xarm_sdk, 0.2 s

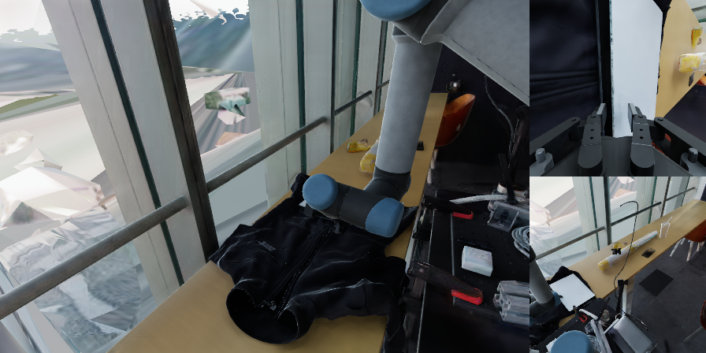R 472 -86 51, 0 -75 -66, 0 -66 75, 30. Camera 265 581 510, 56 -72 -42, -81 -58 -9
arm.set_servo_cartesian([472.3, -85.6, 50.8, 131.6, 0.2, 0.2])
arm.set_gripper_position(296)

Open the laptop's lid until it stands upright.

arm.set_servo_cartesian([471.6, -89.4, 47.3, 127.9, 0.0, 0.1])
arm.set_gripper_position(295)
